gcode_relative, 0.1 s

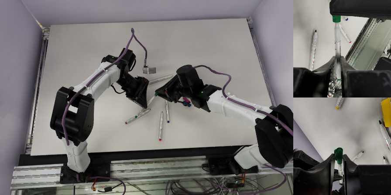R 316 -20 94, 48 50 -72, -50 -51 -70, 14. L 260 49 95, -30 -66 -69, -48 -52 71, 9. Camera -9 60 884, 36 -2 -93, -5 -100 1

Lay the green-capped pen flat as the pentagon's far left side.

T1 G91 G1 X-4.8 Y4.3 Z0.3 A0.0 B0.0 C0.0 S0.0
T2 G91 G1 X0.0 Y0.0 Z0.0 A0.0 B0.0 C0.0 S0.0
